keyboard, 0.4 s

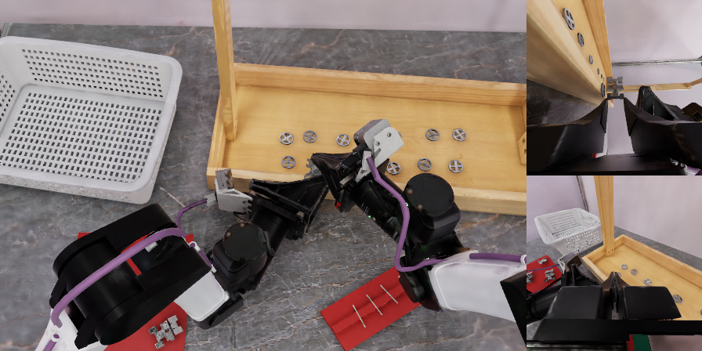R 83 706 408, -65 2 76, 76 0 65, 0. L 85 765 392, 47 3 88, 1 -100 2, 31. Camera 841, 0 88 47, 100 0 0

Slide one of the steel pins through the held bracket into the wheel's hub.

R> a1 x1 L> x31
